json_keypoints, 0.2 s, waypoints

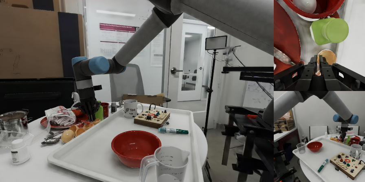R 741 -10 48, -16 -3 -99, -97 -17 17, 5. Camera 275 488 307, 39 -90 -18, -92 -40 1
{"arm": {"points": [761.1, -6.4, 166.4, 753.7, -7.4, 46.0, 729.2, -11.9, 50.2]}}

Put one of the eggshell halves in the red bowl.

{"arm": {"points": [764.1, -6.7, 194.3, 754.9, -8.5, 74.2, 735.2, -12.0, 77.5]}}
